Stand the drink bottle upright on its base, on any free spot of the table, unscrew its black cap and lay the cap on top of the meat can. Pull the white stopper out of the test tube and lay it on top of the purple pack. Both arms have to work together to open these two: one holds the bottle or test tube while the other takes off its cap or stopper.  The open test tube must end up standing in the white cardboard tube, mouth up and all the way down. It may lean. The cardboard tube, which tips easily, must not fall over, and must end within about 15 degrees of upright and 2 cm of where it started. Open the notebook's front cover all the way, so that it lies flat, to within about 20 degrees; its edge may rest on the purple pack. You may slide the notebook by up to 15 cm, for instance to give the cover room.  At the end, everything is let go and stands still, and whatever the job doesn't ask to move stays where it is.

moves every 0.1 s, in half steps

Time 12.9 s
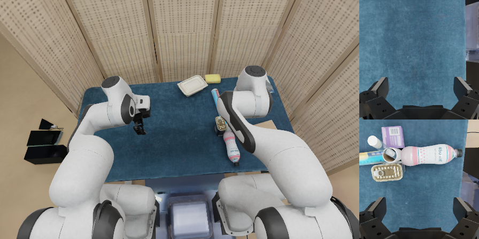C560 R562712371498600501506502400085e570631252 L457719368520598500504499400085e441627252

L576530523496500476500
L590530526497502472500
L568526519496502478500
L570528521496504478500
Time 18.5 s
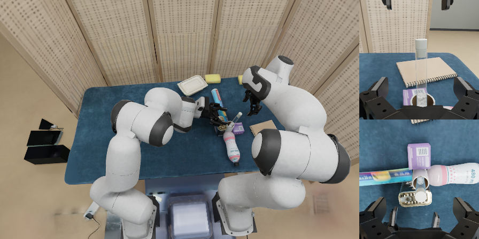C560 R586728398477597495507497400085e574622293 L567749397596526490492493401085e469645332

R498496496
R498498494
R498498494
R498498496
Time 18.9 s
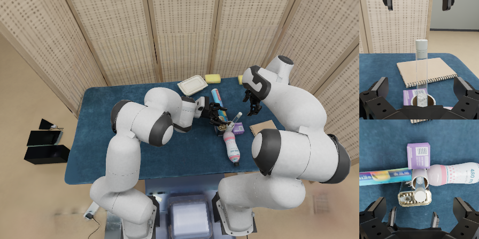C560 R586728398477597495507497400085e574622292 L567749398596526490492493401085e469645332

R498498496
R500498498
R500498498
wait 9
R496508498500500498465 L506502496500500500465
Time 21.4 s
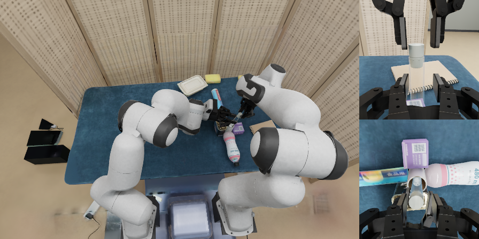C560 R582738395477597495507496400029e573622294 L578751394596526489491493401028e473649333

R496514512502500498467 L514516512502498500467
R498510508502500498476 L512514510502498502477
R496508506500500498482 L510514504502500502479
R496510504500500498482 L510514502502500502479
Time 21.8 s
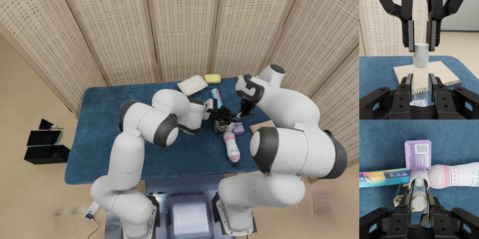C560 R582739396478597496507498400019e573622295 L578751396596525490492493401021e474649333

R496508502500500500482 L510514502502500502479
R496508502 L508514500
R494508500 L508514498
R494508500 L508514498
R494508500 L508514498
R494504500 L506514498
R492498500 L504512498
R492488500 L502512498
R492478500 L502512496
R494468500 L502512496
R496460500 L502512496
R498454500 L502514496
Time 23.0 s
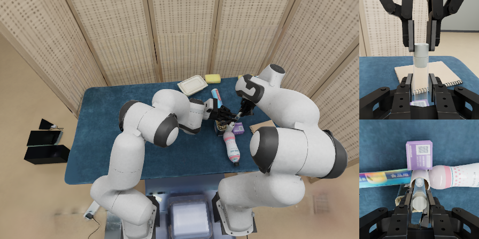C560 R583738397478598497507498400019e573622295 L578751396596525491492494401021e474650334

R498452498 L502514496
R500448498 L500514494
R500444498 L500514494
R502438496 L500514492
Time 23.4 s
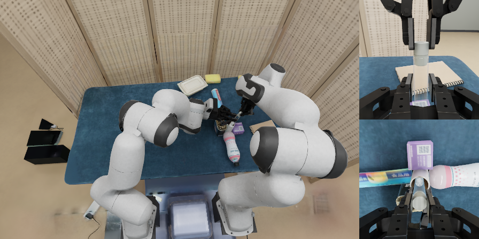C560 R583737397478598497507498400019e573622295 L578751397596525491492494400021e474650334

R502434496 L502514492
R502440494 L502514492
R502452494 L502514490
R504462490 L498514494
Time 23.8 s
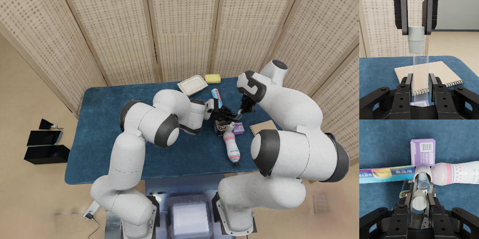C560 R582733398478597498508500400019e573622293 L580751396596525490491495400020e474650334

R504472488494502498490 L492512498
R506474486494502498490 L490510500
R506476486494502498490 L488510500
R506476488 L488510500
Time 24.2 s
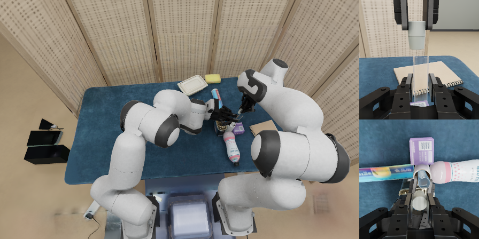C560 R582731398477597497508499400019e573622292 L580751396596525490491495401020e474650334

R508482490 L488510500
R506490494 L488510500
R506498496 L488510500
R504504498 L488510500
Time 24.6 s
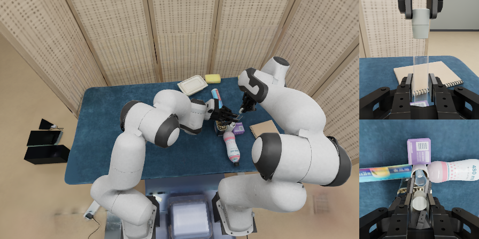C560 R583729397478598496507498400019e573622290 L580751396596525490491495401020e474650334

R504506498 L488510500
R502506500 L488510500
R500506500 L488510500
R500506500 L488510500
R500506500 L488510500
R500506500 L488510500
R500506500 L488510500
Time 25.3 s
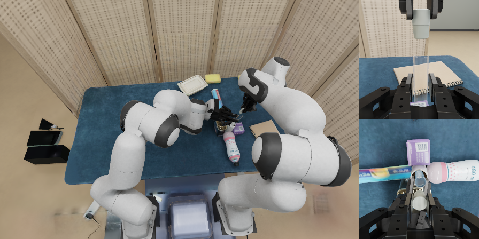C560 R583729397478598496507497400019e573622290 L580751396596525490491495401020e474650334

R500504500 L488510500
L488510500
L488510500
L488510500
L488510500
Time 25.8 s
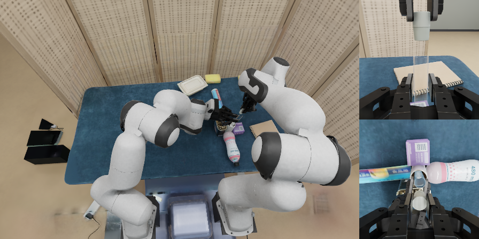C560 R583729397478598496507497400019e573622291 L580751396596525490491495401020e475650334

R504502502 L488510500498500502534
R508502502 L488510500498500502534
R520504502 L488510500498500502534
R530506505 L490500500498500500525
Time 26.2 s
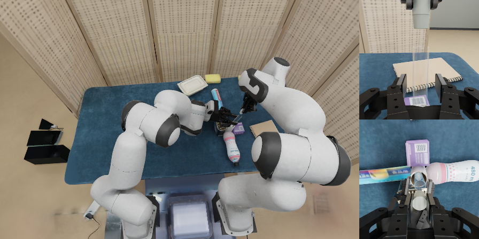C560 R584730396478598496506497400019e573622291 L579755395596527490492494401043e475651334

R546510507 L482482506502502502516
R556514509 L474470508506504502507
R564520513 L448464507512510508500
R566526517 L426458505516516514500
